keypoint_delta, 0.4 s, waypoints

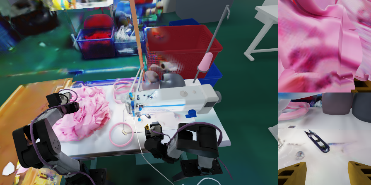R 60 757 338, -11 21 97, 99 -2 12, 47. L -467 721 464, -10 74 66, 98 -5 20, 37. Camera 907, -2 78 62, 100 3 0

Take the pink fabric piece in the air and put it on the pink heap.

R500500500504500501496500499 L494507512448497496521492509
